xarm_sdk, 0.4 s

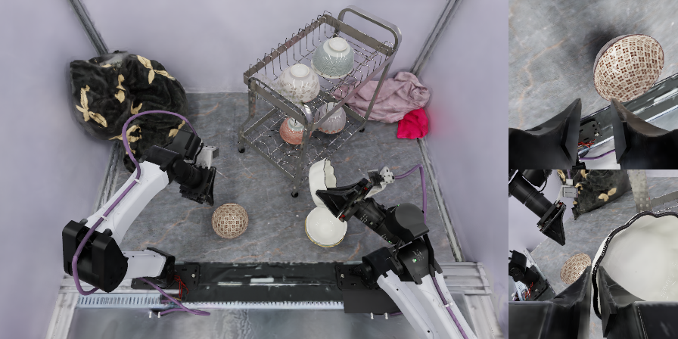R 160 -141 262, 66 75 7, 70 -58 -42, 6. L 199 181 133, 15 -33 -93, -33 -90 27, 31. Camera -170 9 954, 50 3 -87, 1 -100 -3
right.set_servo_cartesian([160.3, -140.7, 262.4, -80.8, -65.0, -49.7])
right.set_gripper_position(56)
left.set_servo_cartesian([198.7, 180.8, 132.8, 163.8, -14.0, -15.9])
left.set_gripper_position(300)

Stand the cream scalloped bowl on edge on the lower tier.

right.set_servo_cartesian([222.6, -167.2, 269.6, -84.0, -51.1, -59.7])
right.set_gripper_position(0)
left.set_servo_cartesian([198.7, 180.9, 132.2, 163.8, -13.9, -15.9])
left.set_gripper_position(309)
